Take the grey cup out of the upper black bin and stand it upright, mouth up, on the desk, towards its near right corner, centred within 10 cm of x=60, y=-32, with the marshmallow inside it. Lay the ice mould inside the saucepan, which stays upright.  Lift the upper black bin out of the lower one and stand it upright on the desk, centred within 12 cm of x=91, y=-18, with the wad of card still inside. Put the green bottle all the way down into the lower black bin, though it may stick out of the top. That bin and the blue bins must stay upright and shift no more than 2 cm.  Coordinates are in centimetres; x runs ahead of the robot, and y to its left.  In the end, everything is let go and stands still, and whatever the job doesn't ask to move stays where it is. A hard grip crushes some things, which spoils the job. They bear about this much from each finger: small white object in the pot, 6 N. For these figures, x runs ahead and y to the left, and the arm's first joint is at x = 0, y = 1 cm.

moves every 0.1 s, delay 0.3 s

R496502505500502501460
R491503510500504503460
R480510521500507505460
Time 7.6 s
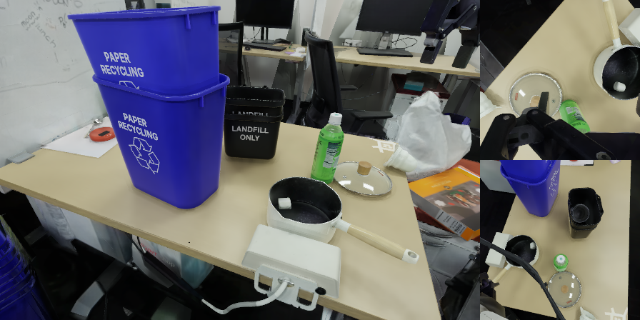C531 R592527376489599488408485465088e650440277

R471516531499510506461
R460524543499513508470
R451528553498514509479
R442528559499515509488
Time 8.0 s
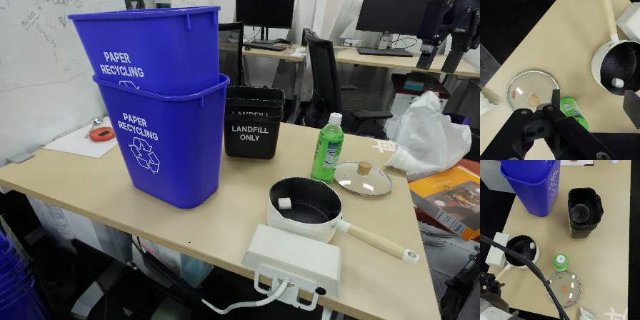C531 R590528378486598489407483467063e649440279

R437527563499516509500
R433522566499515509500
R432517568499514508500
R431511571500513508500
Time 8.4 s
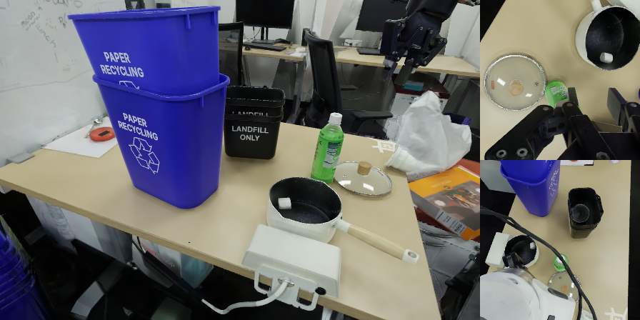C531 R577536390475597491406474479037e641439290

R430508573500512507500
R429508573500512508500
R429508573501513508500
R428511572501514509500
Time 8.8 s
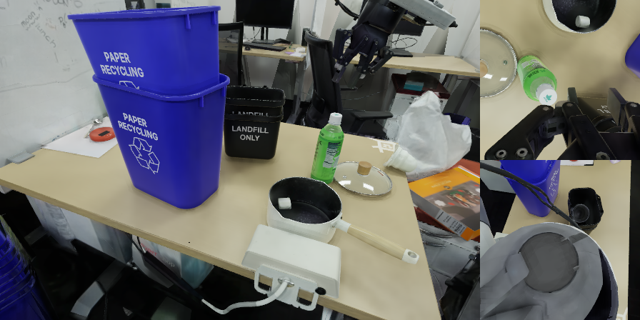C531 R559542407466594495406466491037e628443306

R428514570502515510500
R428517566503517511500
R429520563503518512500
R436519554504518512500
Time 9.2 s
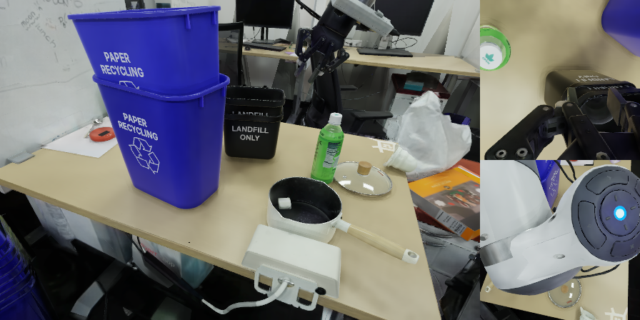C531 R540545425458591500409458502037e616452320

R442518547504517512500
R455514536503513509500
R466510528502510507500
R479504520501506504500
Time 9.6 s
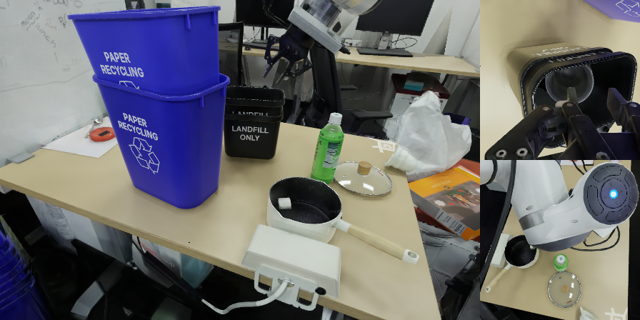C531 R522551440450586511415449515037e607463330

R487498515501504503500
R491495511501503503500
R494494508500502503500
R495495506500502502500
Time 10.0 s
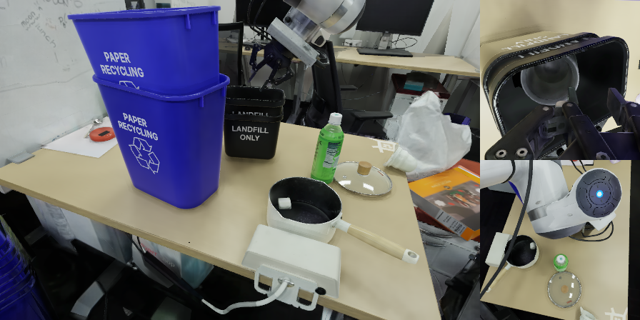C531 R514556446447583517419445520037e602470335

R495497506
R496498505
R497500504
R498501503
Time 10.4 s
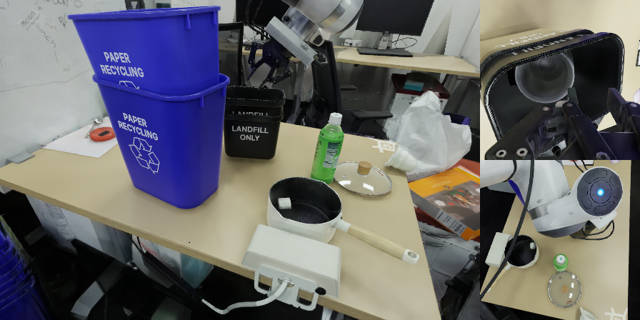C531 R513555448447583518420444521037e601471335

R500501501
R501500501
hold
hold
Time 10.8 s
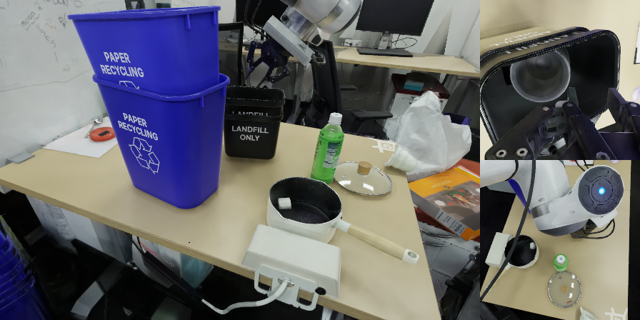C531 R511555449446582519421443522037e601472336

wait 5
R497505501501500501500
R493510503
R488525505
R484538506
R482545507501500501500
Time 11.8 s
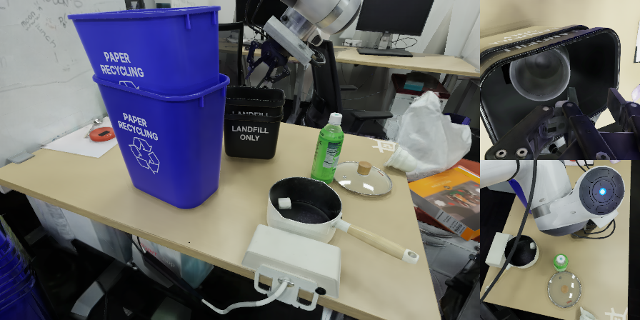C531 R512555449446582519421443522037e601472336

R481546509
R482539509
R484531510
R487525507501498501500
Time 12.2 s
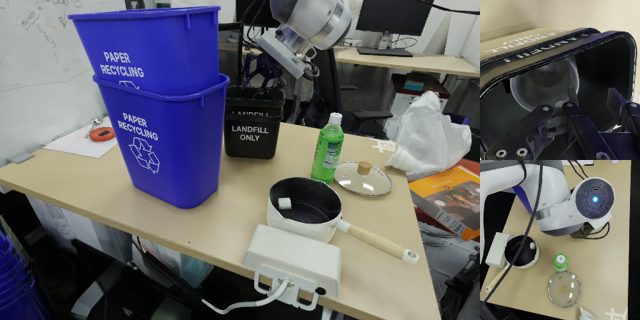C531 R509564450446582519422443524037e598477338

R489521505
R492514503501498500491
R493507503501498500491
R495502503501498500493
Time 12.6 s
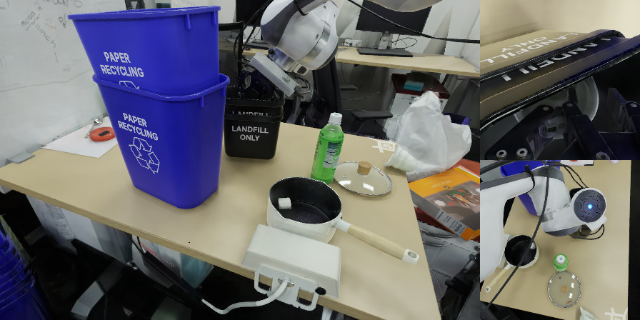C531 R505575451446582519422443525037e595484341

R495500502
R497500501
R497501500
R498501499
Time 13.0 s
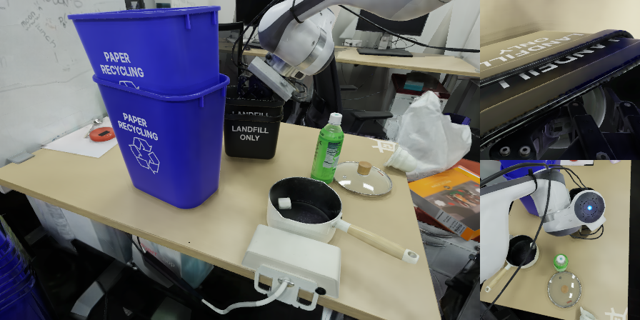C531 R504578451446582519422443524028e594487342

R498502499
R499501498
hold
R500500499500499500472
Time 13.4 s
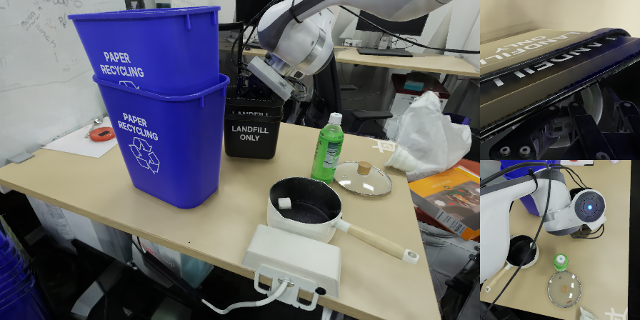C531 R504577452446582519422443524028e594488343

R500500499500500500472
R501500499500500500475
R501500500500500500484
R501500500500500500491
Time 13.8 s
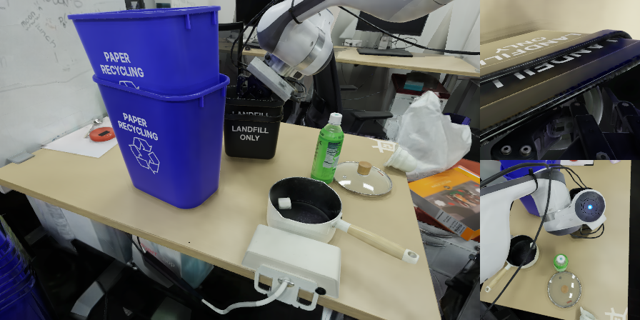C531 R503578452446582519421443523021e594488343

R502500500500500500491
R502500500500500500491
R502500500
R502500500
R502500500
R502500500
R502493502497500500491
R503485505494500500491
R503472508489501500491
R502461512486502500491
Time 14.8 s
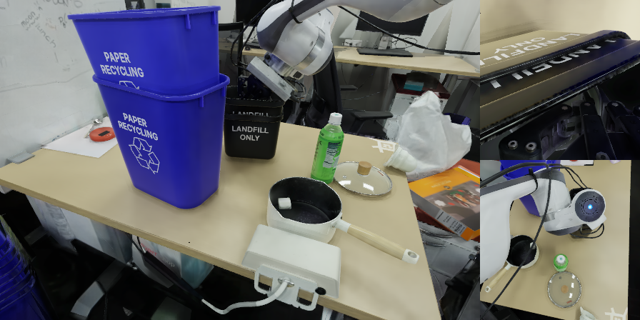C531 R503577452446582519421443523009e595488343

R500452512488502500491
R497449510491502500491
R495450507495503500491
R493451503498503499491
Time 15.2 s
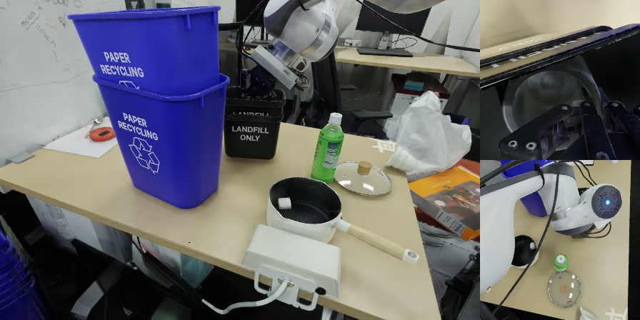C531 R505571452445583509421445527009e597488345

R494451501499503498491
R495447499499503498491
R498445499499503498491
R499444499499503498491
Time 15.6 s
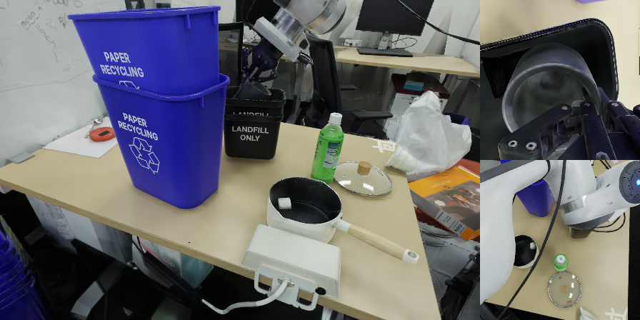C531 R505558454444583505422445530009e599488346

R509454496500501496491
R518464492500500494491
R539472488499500491491
R556476484498500488491
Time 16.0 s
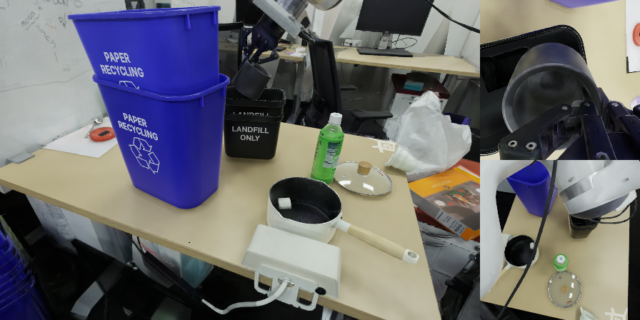C531 R505544454444583504422446530009e600486346

R570480480498500486491
R578483476498499486491
R582493476498499486491
R585503477499499487491
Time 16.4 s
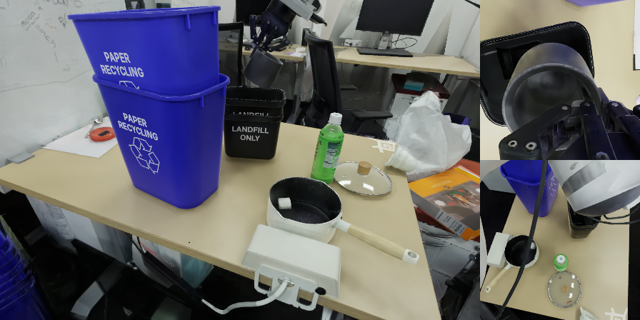C531 R514538454451587504417452529009e602481344

R586518481499499487491
R585530484500499488491
R581542490500499489491
R576550496501499489491
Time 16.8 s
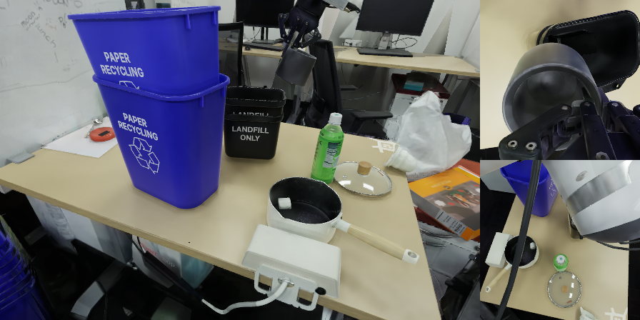C531 R537538452464593502411465528009e608470339

R572555500501499490491
R568557503502499491491
R565558506502499491491
R564560509503499491491
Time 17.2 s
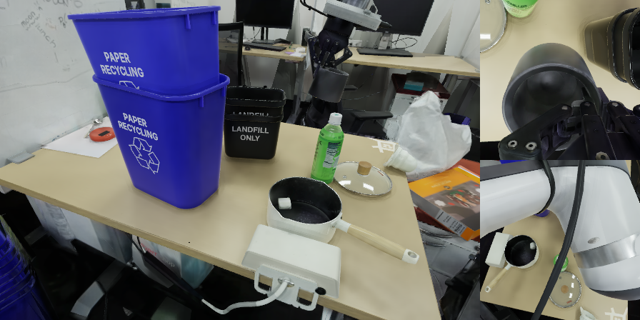C531 R562552451475597500406476526009e613466338

R562562511503499492491
R560564513503499492491
R550560514503499493491
R540555515503499494491
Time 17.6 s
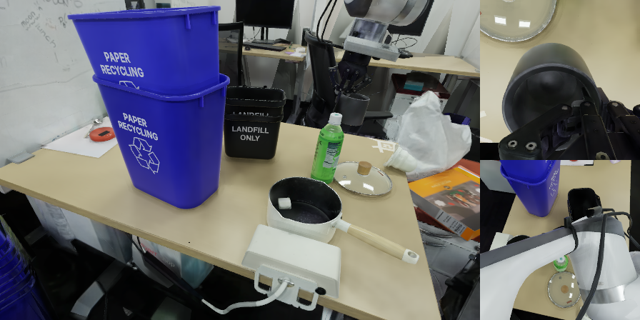C531 R582572452483599499404484525009e615468341

R524541511503500496491
R512530507502500497491
R503513506
R498501507503501500491
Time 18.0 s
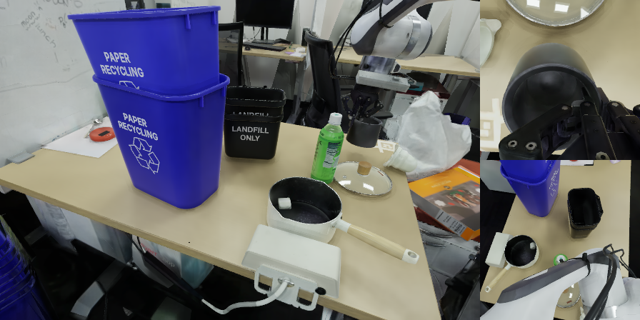C531 R598592453489599498403490524009e616474347

R496493509504501500491
R496490509504501500491
R496491508503501500491
R496491507
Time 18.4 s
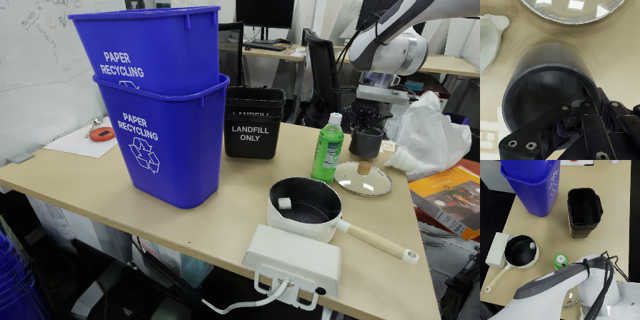C531 R601600453492600497403492523009e616478349

R496492506
R497493503
R498495501
R500497499
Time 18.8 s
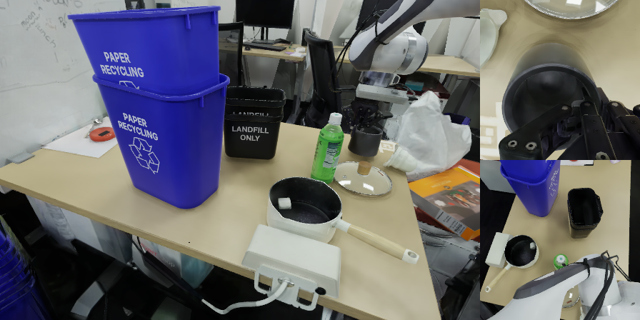C531 R600599454491600499403492523009e615478349

R501498499
R502500498
R502500498
R502500498
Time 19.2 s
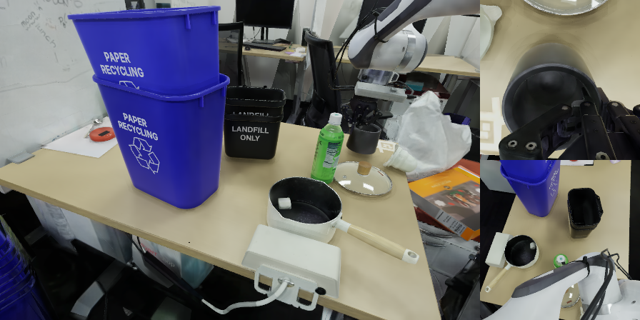C531 R599597455491600500403491523009e615478349

R502501498
R501501498
R501501497
R501501497
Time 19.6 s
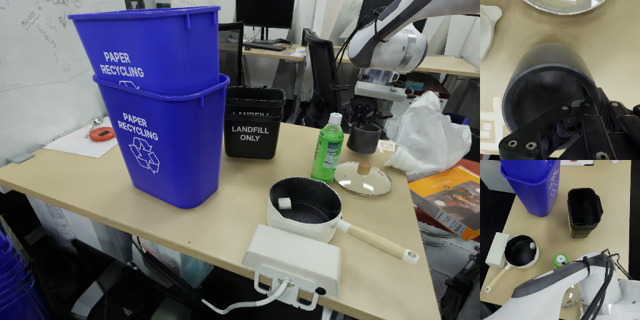C531 R600597455491600501403491524009e615478349

R500501498
hold
hold
hold
R500505500502499499491
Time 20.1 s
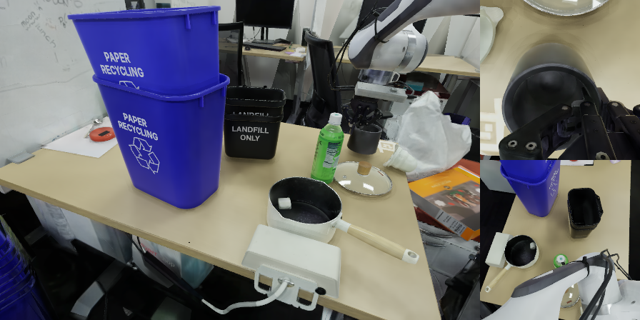C531 R600598455492600500403492524009e615478349

R500511500504498498491
R498515503504498499491
R497518506503498500491
R499516505
R501514503501499500491
R500512503500499500531
R499509504501499501531
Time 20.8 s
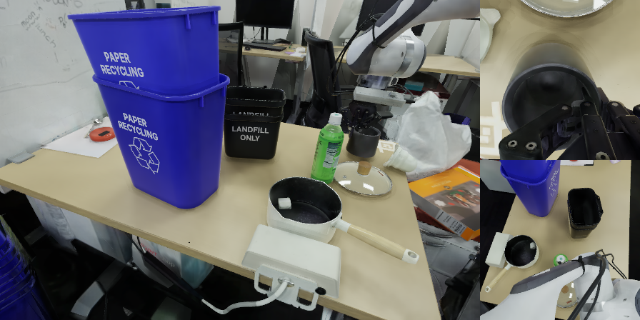C531 R599600454493600502403492524009e614478348

R499507505501499501530
R499507505501499501521
R499508505501499501512
R499508505
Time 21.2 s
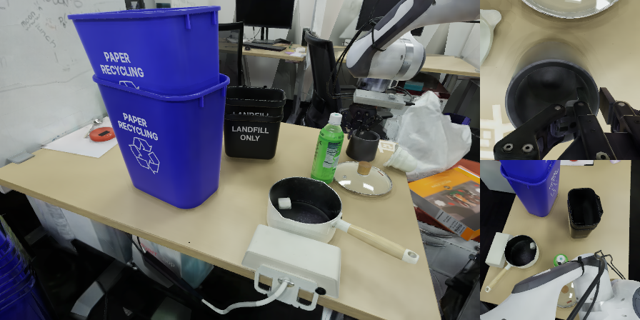C531 R600602454493600502403493524024e614478349

R499508504
R498507504
R498506503
R498503503
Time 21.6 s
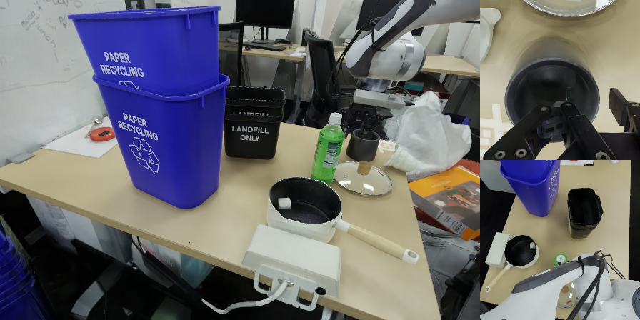C531 R600602454493600503403493524040e614479349

R499501504
R499499504
R499498503
R501491498499500499500
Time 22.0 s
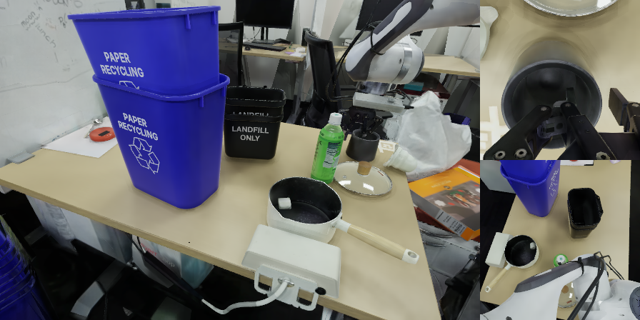C531 R600604454493600503403492523040e614479349

R502484493
R502466491
R502448489
R496433485498500498500
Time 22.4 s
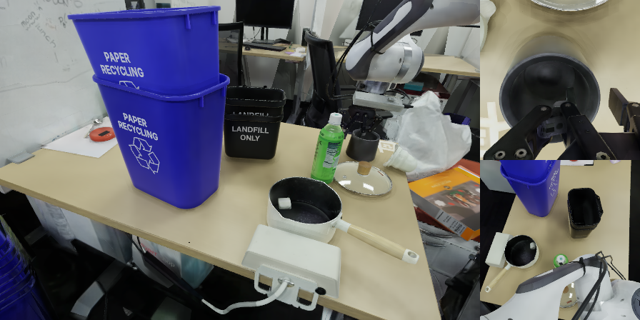C531 R600603456492600504403492523040e614479349

R491425481499500496500
R478427475500499495500
R467433469501499495500
R452441465502498494500
